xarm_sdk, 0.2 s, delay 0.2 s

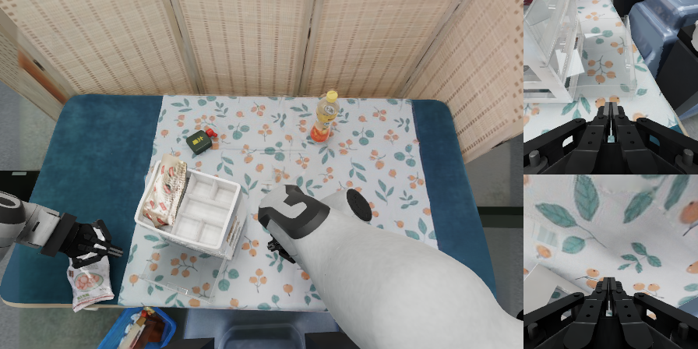R 338 -59 62, -6 48 -88, -92 -36 -13, 1. L 334 355 113, -24 -66 -71, -94 34 -1, 2. Camera 203 -28 869, 40 -1 -92, -5 -100 -1
right.set_servo_cartesian([338.0, -59.2, 61.9, -171.5, 27.7, -64.6])
right.set_gripper_position(14)
left.set_servo_cartesian([333.6, 354.7, 112.6, -179.3, -44.6, -110.6])
left.set_gripper_position(15)

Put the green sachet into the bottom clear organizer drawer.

right.set_servo_cartesian([366.1, -73.5, 56.4, -171.9, 25.3, -61.3])
right.set_gripper_position(4)
left.set_servo_cartesian([331.7, 354.8, 116.7, -179.9, -44.7, -110.3])
left.set_gripper_position(0)
